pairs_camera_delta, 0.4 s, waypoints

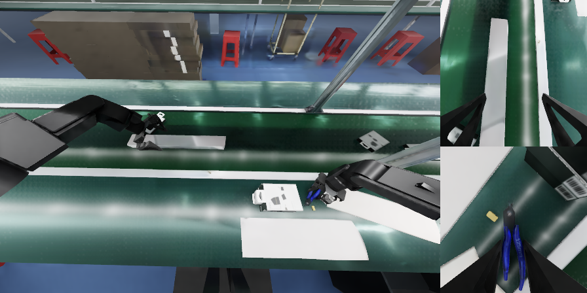R 416 211 547, -25 65 71, -63 -67 39, 36. L -255 -32 542, 57 42 71, 0 86 -51, 99. Base. Camera 590, 0 -51 -86

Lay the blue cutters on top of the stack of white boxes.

R: position x=-25 y=+18 z=-15 rotation rx=+0.3 ry=-1.1 rz=+0.0 grip=-5 | L: position x=+0 y=+0 z=+0 rotation rx=-0.4 ry=+0.3 rz=-0.5 grip=+1 | base forward=+0 left=+0 turn_left=+0.0
